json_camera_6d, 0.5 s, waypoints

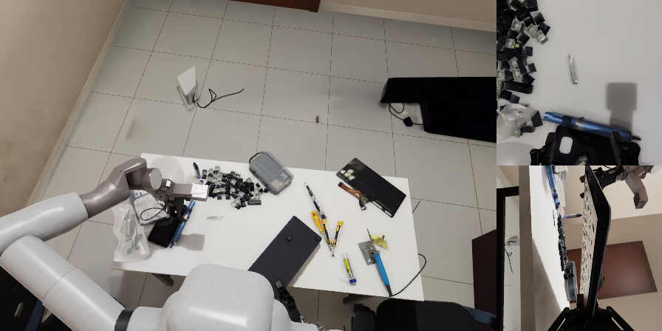R 95 382 1098, -48 -80 36, 14 -48 -87, 7. L -213 150 1161, 29 47 84, -11 88 -46, 69. Camera 1215, 2 -46 -89
{"right": {"position": [0.095, 0.382, 1.098], "rotation": [-0.867, 0.363, -0.341, 0.141, -0.479, -0.866], "gripper": 0.007}, "left": {"position": [-0.213, 0.150, 1.161], "rotation": [0.951, -0.041, -0.306, -0.109, 0.883, -0.458], "gripper": 0.069}}

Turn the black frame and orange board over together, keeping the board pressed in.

{"right": {"position": [0.089, 0.411, 1.130], "rotation": [-0.880, 0.410, -0.242, 0.028, -0.463, -0.886], "gripper": 0.000}, "left": {"position": [-0.213, 0.150, 1.161], "rotation": [0.951, -0.047, -0.305, -0.105, 0.880, -0.463], "gripper": 0.069}}
